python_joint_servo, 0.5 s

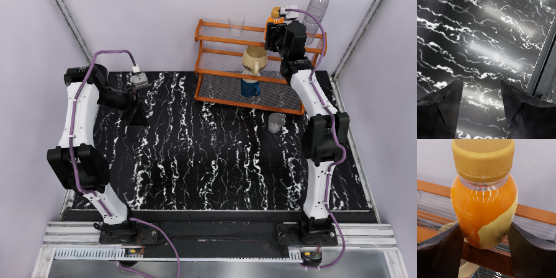R joints 8 126 119 2 1 0, 659 -214 323, 99 13 -8, 13 -99 1, 54. L joints 7 101 105 -88 49 65, 329 241 258, 16 -74 -65, -89 -39 22, 51. Camera -168 9 967, 50 2 -86, 1 -100 -2
right.servo_j([0.139, 2.206, 2.081, 0.027, 0.014, -0.007])
right.gripper.move(0.054)
left.servo_j([0.126, 1.769, 1.831, -1.535, 0.861, 1.139])
left.gripper.move(0.051)

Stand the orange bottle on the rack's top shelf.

right.servo_j([0.139, 2.206, 2.079, 0.030, 0.013, -0.007])
right.gripper.move(0.090)
left.gripper.move(0.049)
